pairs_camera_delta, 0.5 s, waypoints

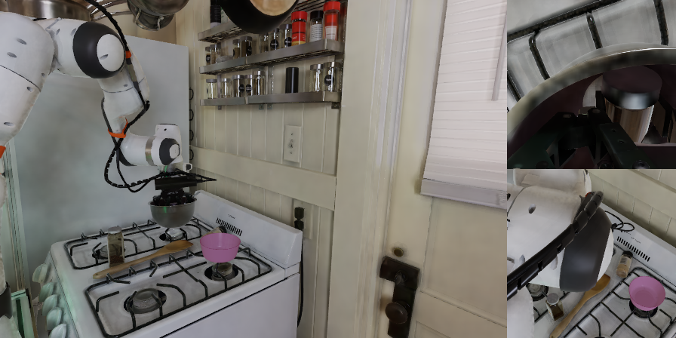R -293 182 1096, 0 97 25, -94 8 -32, 42. Camera 463, 2 -98 -18

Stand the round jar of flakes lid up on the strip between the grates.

position x=+2 y=-13 z=-8 rotation rx=-10.5 ry=+0.5 rz=-3.5 grip=-40
